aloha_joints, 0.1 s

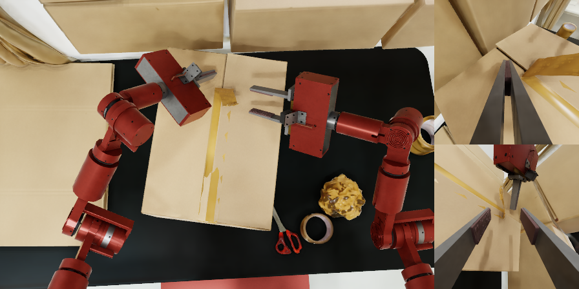R joints 155 -96 -87 -67 49 88 -90, 560 -38 336, 40 82 -41, 74 -2 67, 48. L joints -148 -101 119 -69 -35 77 15, 642 61 287, 43 -60 -67, -82 -57 -1, 0. Camera 285 60 1221, 20 -1 -98, -4 -100 0
[-2.589, -1.769, 2.075, -1.200, -0.610, 1.348, 0.254, 0.00, 2.697, -1.677, -1.525, -1.162, 0.849, 1.538, -1.578, 0.51]

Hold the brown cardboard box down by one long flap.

[-2.589, -1.769, 2.075, -1.200, -0.610, 1.348, 0.254, 0.00, 2.693, -1.724, -1.520, -1.116, 0.823, 1.493, -1.667, 0.50]
